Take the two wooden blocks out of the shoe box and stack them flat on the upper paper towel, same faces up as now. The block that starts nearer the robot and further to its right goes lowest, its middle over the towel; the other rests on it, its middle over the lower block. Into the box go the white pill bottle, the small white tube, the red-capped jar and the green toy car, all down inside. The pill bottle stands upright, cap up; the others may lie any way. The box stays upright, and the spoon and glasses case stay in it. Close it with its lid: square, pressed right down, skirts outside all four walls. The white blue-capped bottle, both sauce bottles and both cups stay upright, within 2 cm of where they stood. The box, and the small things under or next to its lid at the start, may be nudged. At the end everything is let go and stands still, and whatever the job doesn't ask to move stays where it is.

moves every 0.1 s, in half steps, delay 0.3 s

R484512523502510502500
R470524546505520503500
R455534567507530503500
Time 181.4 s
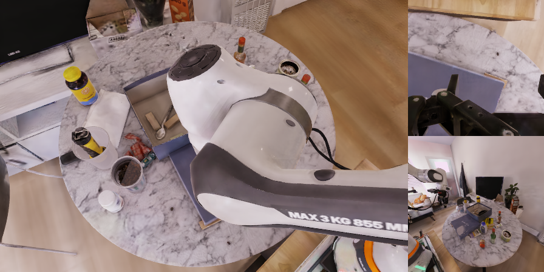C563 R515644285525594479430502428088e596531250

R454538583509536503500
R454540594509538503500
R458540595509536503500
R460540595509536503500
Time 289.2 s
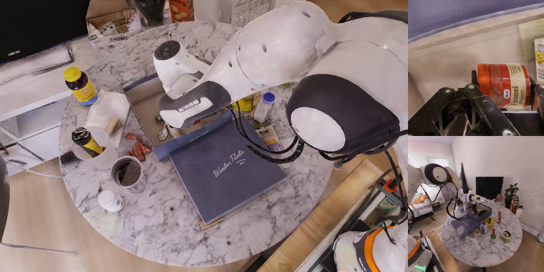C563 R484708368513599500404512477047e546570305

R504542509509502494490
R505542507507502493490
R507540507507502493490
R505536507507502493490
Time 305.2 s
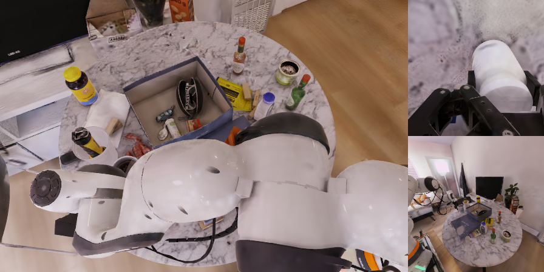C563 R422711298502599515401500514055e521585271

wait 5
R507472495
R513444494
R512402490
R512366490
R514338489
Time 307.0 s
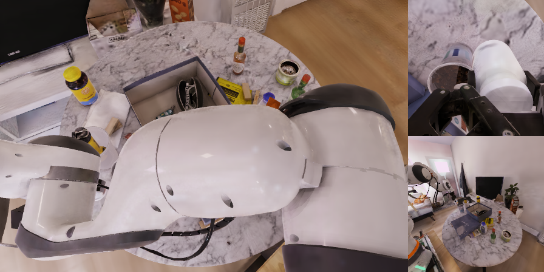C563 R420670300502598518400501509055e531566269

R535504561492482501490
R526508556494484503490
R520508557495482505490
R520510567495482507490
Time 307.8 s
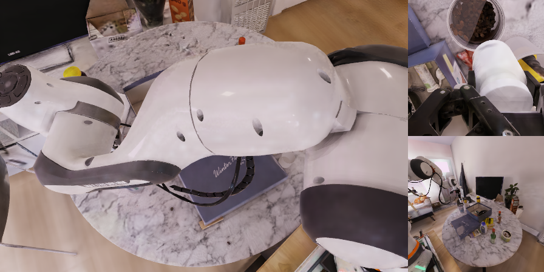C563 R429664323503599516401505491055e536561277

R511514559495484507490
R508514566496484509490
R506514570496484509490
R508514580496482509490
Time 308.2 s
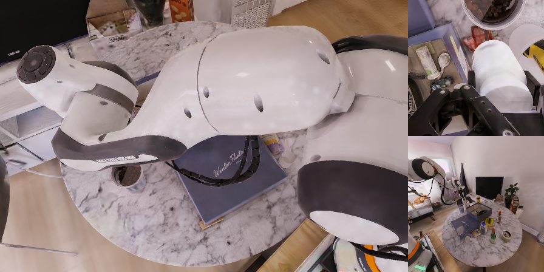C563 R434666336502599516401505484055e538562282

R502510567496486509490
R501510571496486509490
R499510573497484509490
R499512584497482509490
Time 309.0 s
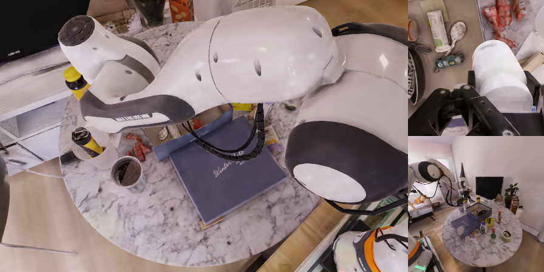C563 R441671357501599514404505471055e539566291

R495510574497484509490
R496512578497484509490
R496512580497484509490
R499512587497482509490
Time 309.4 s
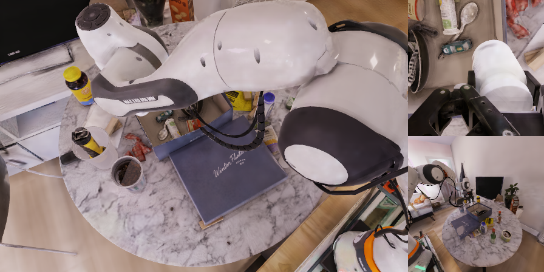C563 R444673368499599514406504465055e540569296

R497510572497486509490
R499520573497486507490
R501528573497482507490
R504536579497480507490
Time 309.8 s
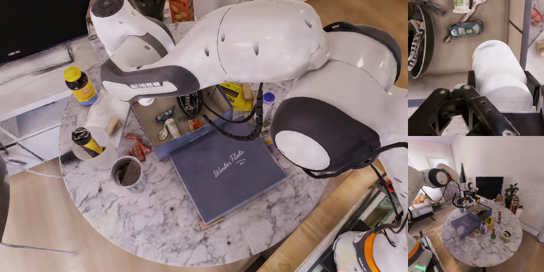C563 R446675378498599514409504460055e540574301

R501530563497484507490
R499546553497482507490
R498560543497480507490
R495574540499476506490
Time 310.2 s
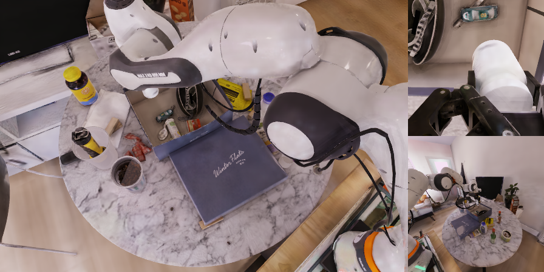C563 R449680390496599514412503452055e540582307

R494562534499482506490
R491564528501486508490
R488560523502490510490
R487558519502492510490
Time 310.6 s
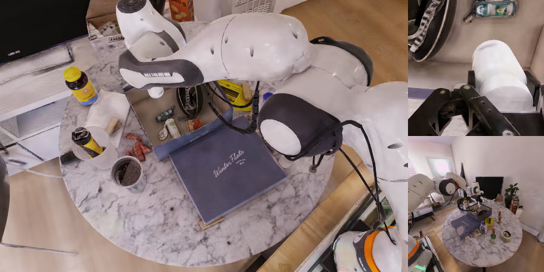C563 R451688395496599512416503446055e541589311

R487542517502494510490
R489536516502496510490
R489528516502498510490
R488524514504498509490
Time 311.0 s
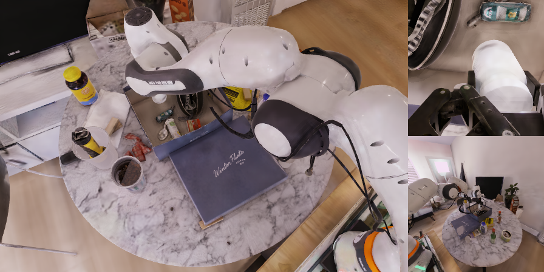C563 R452700396496599511419503441055e540597313

R488518514504498509490
R490514512503498508490
R494512511501498508490
R494510509503498508490
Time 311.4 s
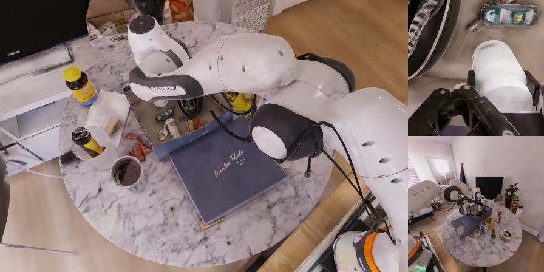C563 R452706396495599511419503441055e540600313

R496510509503498508490
R496510509503498508490
R497506509503498508490
R497502509503498508490
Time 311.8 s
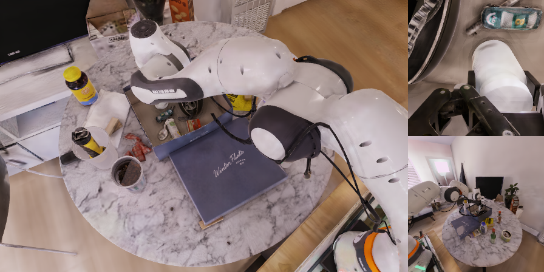C563 R452708396495599511419503441055e539602314

R497500509503498508490
R497500509501498508490
R499500508501498506490
R499500508501498506490
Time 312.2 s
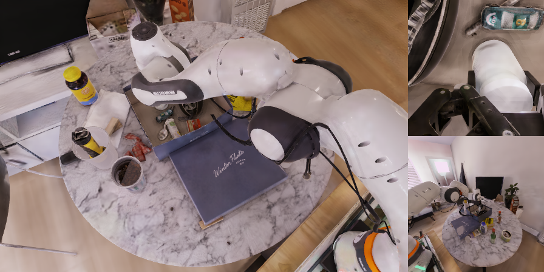C563 R452710396495599511419502441055e539602314

R499498506
hold
hold
hold
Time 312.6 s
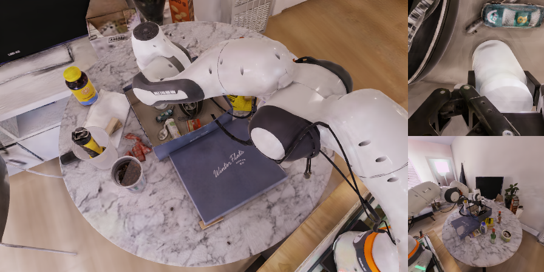C563 R452710397493599512420501441055e540602314

R501498496
R501498496
R501498496500500500516
R501498496500500500516
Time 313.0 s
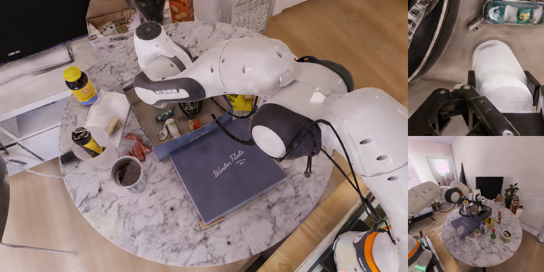C563 R452710397491599512420500440055e540602314

R501498496500500500516
R502496498500500500509
R500494500
R500494502
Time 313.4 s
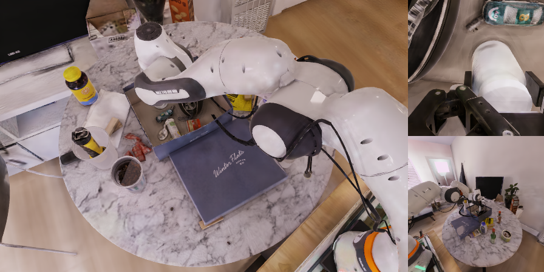C563 R452710397491599512420500440061e540602314

R500496502
hold
hold
hold
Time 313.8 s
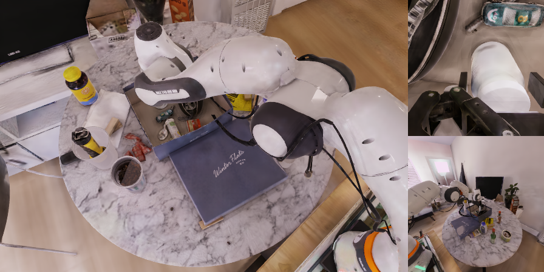C563 R452710397491599512420500440070e540601314

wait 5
R504484497
R509468492
R509454492
R507444493
R506440491
R508442488
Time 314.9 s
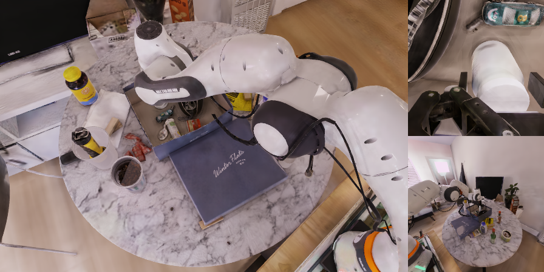C563 R452708397491599512420500440070e541599314

R517444483
R526446477
R537434471497500494500
R547420467499496492500
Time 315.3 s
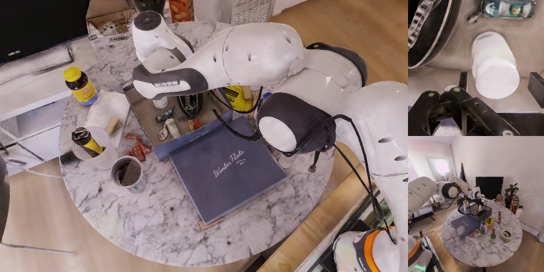C563 R452700397490599513420500440070e542593313

R563406446505486485500
R578398427512474476500
R586418413515472473500
R587440405515472473500
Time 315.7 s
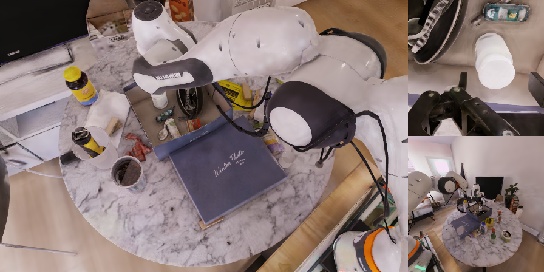C563 R455692396491599513420501440070e544585312

R584460404514474475500
R566476427513482483500
R563480432514482485500
R561480434514482485500
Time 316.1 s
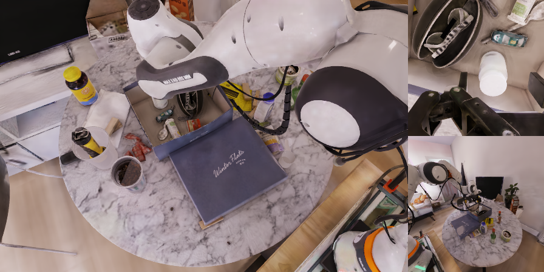C563 R465680384500598518430513430070e548566304

R563478430516482485500
R547478445514486489500
R546476441514486489500
R548474439516484489500
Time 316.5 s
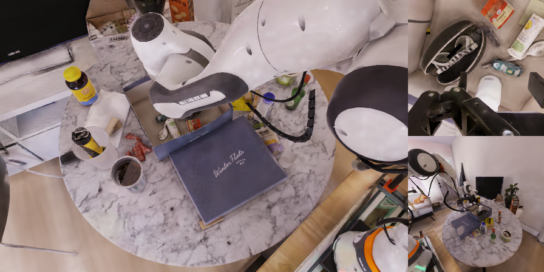C563 R474678374507597523440522424070e552556296

R551474434520482488500
R538476449517486493500
R539474444517484495500
R541472444519484495500
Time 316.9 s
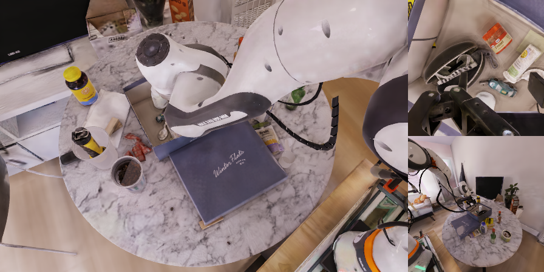C563 R482677364512595529449531420070e556550289

R548472437521480492500
R534474449517486495500
R533470447518484497494
R536468449520482496494
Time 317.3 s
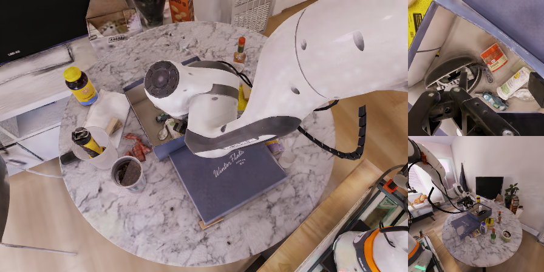C563 R490676354514592536458539418070e560544283

R543468444521480494495
R531470456518484497500
R532466454518484497500
R534462453520482496500
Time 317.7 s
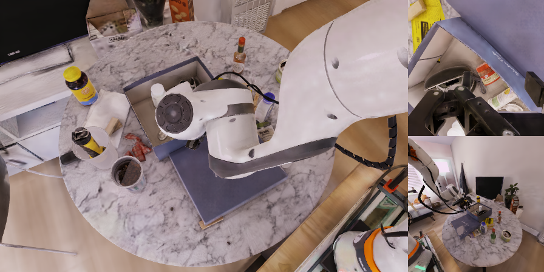C563 R497675345515589544468546417064e566539277

R541460446524480496500
R529462460520486496500
R531458456522484498500
R531456456524482498500
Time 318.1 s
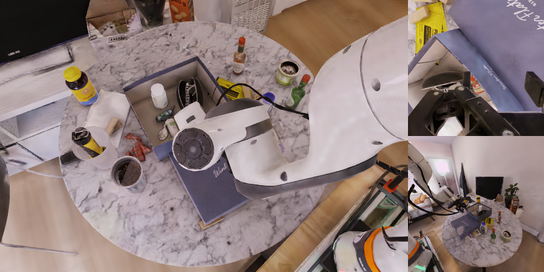C563 R503674336514586549477551417064e571536272

R536456449528480499500
R525458461525484502500
R525456459527484501500
R527454459527482501500
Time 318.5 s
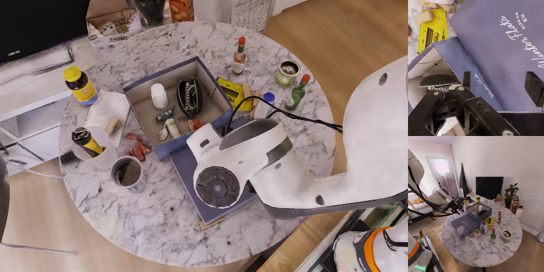C563 R512673326511582557488558419064e579533266

R532454452529480501500
R520456462525482504500
R517466460527480505500
R515476459529478505500
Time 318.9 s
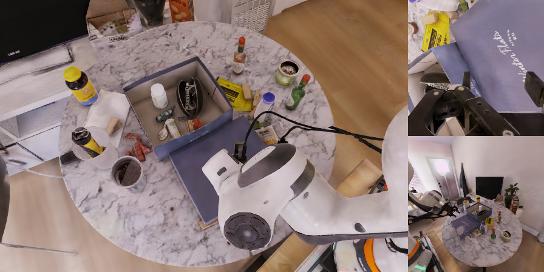C563 R520672316508577564497564423064e587531260

R517488448533474502500
R503486463527480505500
R485506472530476507500
R466524482532472508500
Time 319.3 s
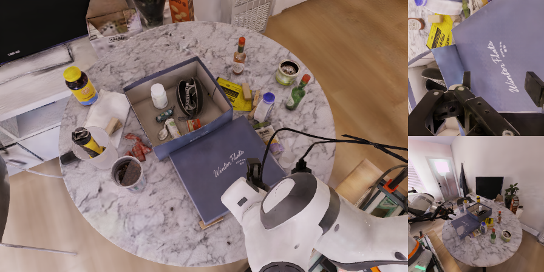C563 R526672308504571570505570428064e593530256

R459530487528474507500
R455552476528470507500
R452566468530464507500
R454582472526470508500
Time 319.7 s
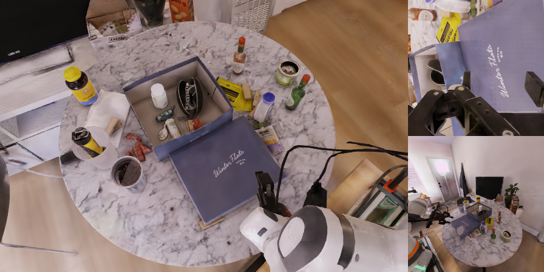C563 R533676302494561579516579441064e590531254

R459598475518478509500
R460610481510486508500
R454592484504492509500
R453592488501496508500
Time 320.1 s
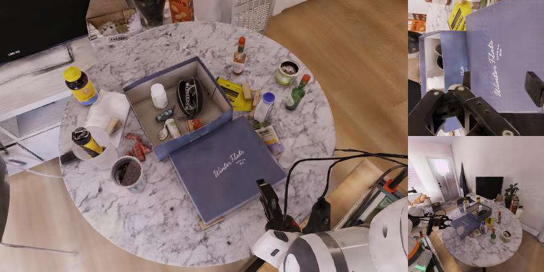C563 R535683300482549585525586455064e572535256

R450586493502498510500
R449580497502498510500
R451574497502498510500
R453560496502498510500
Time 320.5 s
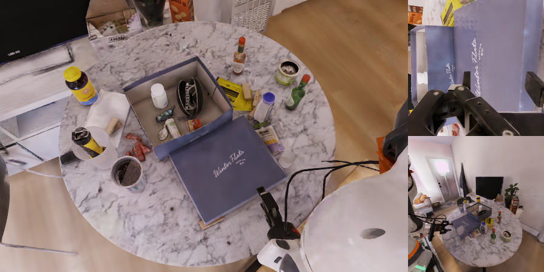C563 R537695298479548585527587458064e551545260

R451552497502498512500
R451544497502498512500
R449540497502498512500
R449536497502498512500
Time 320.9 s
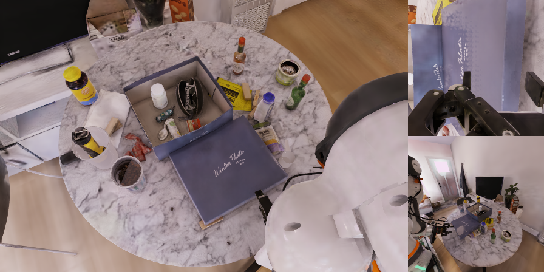C563 R537702298479548585528587458064e541553262

R449534497502498512500
R451534497502498512500
R451534497502498512500
R451528499500498512500
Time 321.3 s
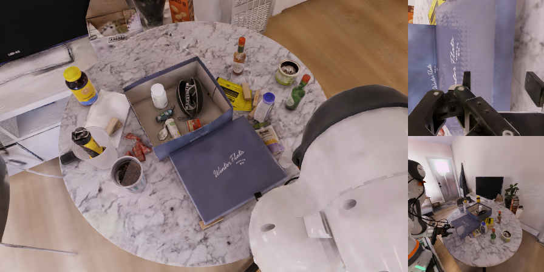C563 R537707298480548585528587458064e536558263

R451524499500498512500
R451518499502496512500e482524489
R451514499502496512500e484520489
R451512499502496512500
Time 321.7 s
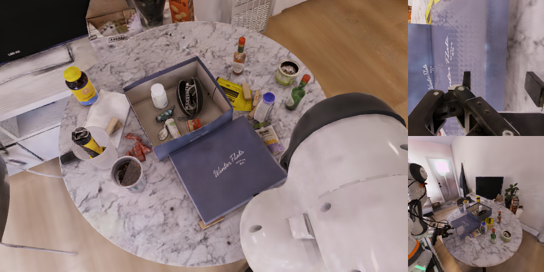C563 R537710298480548585528586458064e533561263

R451512497500498512500
R459512499502498510500
R474510501501500508500
R488506500
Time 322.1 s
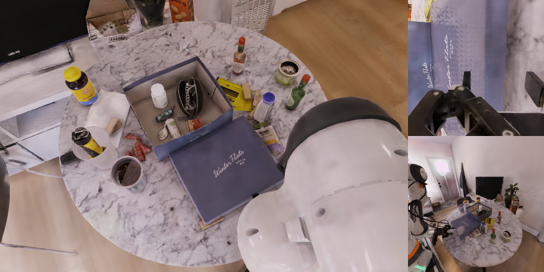C563 R535710298478547585527587458064e533562262

hold
hold
R502496500
R502494502
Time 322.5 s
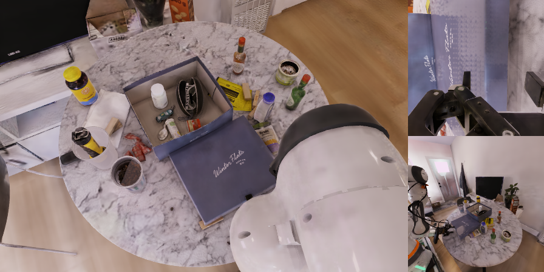C563 R531712298476546586523588459064e531564262

R502494502
R502494502
R502494500
R502494500
R502494500
R500494500
R500494500
R500496500
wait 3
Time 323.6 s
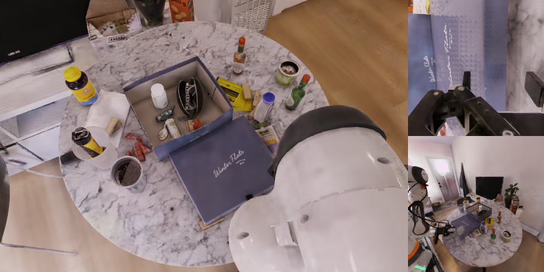C563 R531712298476546586523588459064e531564262

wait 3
R489506516
R479510532
R470506550
R467504563
R473484552509502503487
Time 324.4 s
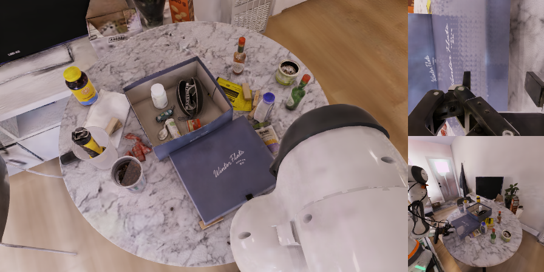C563 R530711298476546586523589459064e531564262

R480462538518502507487
R492442512528500511478
R501426494537500516487
R505442485529500513489
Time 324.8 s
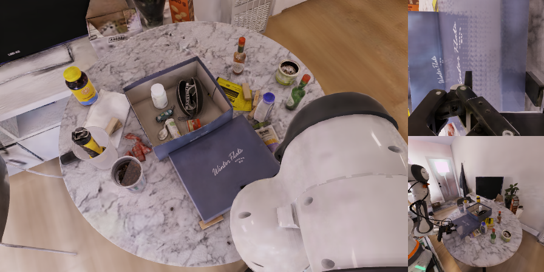C563 R527711305475544586521590461061e532563265

R505468483518500509500
R506490491509502504500
R508500501505504503500
R511504502
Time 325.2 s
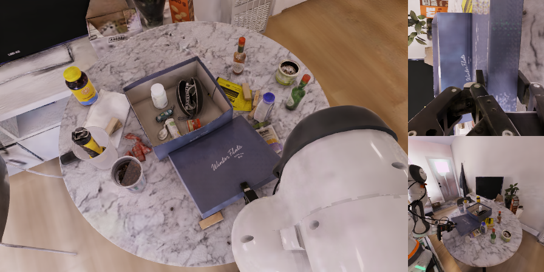C563 R525701306472529591515596475038e532563260

R511504502
R508506501
R504506499
R500506500
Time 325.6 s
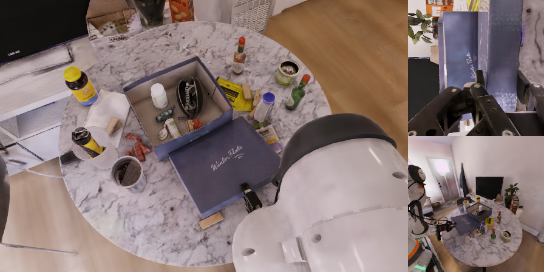C563 R526699305471526592513596477038e532563258

R498506500
R496504501
hold
hold
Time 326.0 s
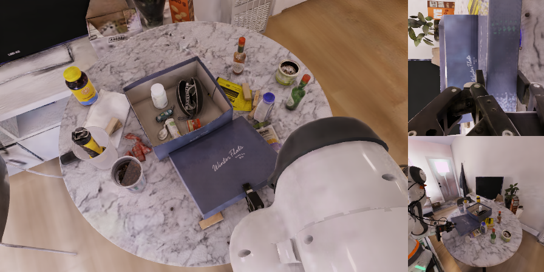C563 R527700305472525592513597477038e531564258

hold
hold
hold
R500498500500500498462
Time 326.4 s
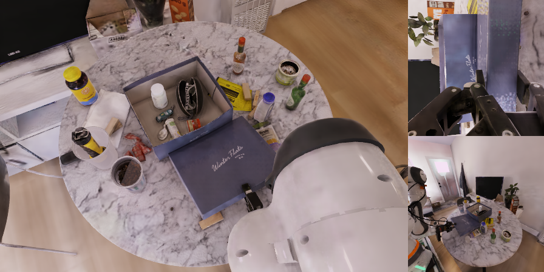C563 R526700305472525593513597477038e530565258

R500498500500498498462
R500498500500498498466
R500498500500498498469
R500498500500498498469
R500498500500498498469
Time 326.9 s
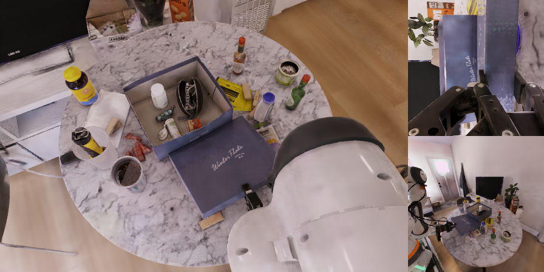C563 R526700305472525593512597477031e530565259

hold
hold
hold
hold
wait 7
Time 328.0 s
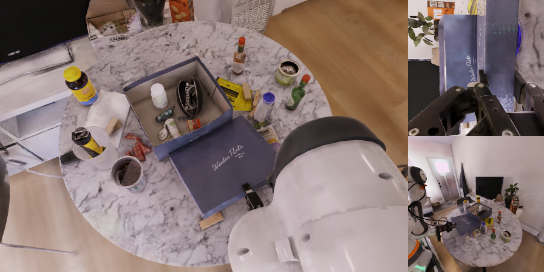C563 R527700306472525593513597478031e530565259

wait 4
R504480491502502502490
R509458484
R515416479505500503490
R520378478507500505490
R524342477509500504490
R526322477509500506490
R522360484507500505490
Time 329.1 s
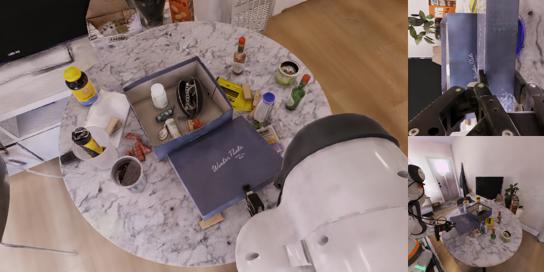C563 R527696303471525592514597478031e535560257

R494368513507500505490
R466376539507500505490
R449418558507502505490
R441458569505504503490
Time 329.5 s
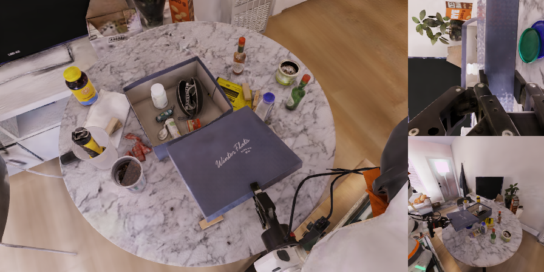C563 R529679300471522593513597481031e551545254

R442498575
R454520561
R448528562
R440532564
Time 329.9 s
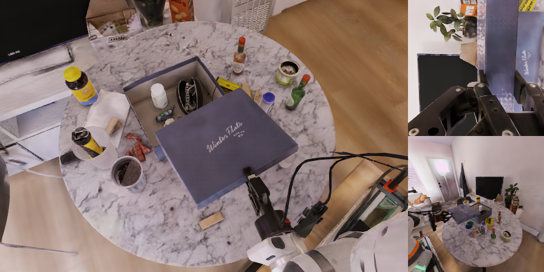C563 R523665306469518593511598485031e568536254

R431532571502504500490
R445528559
R444528561
R440530564
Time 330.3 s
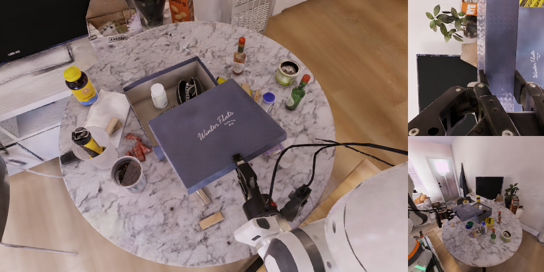C563 R516666317469517594511598485031e564537260

R431530571502502498490
R444526561
R442528563
R439530566
